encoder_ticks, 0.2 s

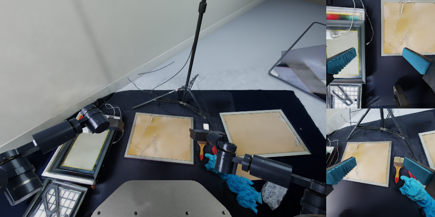R joints 122 -81 13 62 -5 -44 -94, 583 -214 308, 63 14 -76, 1 -98 -17, 92. L joints -116 -87 143 -60 -15 63 -40, 595 280 298, 25 -6 -97, -12 -99 3, 92. Torso joints 227. Base. Camera 152 -1 1112, 59 -1 -81, 0 -100 1
3431,1125,2202,2753,1987,1552,974,92,730,1058,3676,1367,1883,2760,1596,92,227,0,0,2048

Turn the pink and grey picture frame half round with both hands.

3449,1144,2099,2728,1995,1569,1083,92,730,1058,3676,1367,1883,2760,1596,92,227,0,0,2048
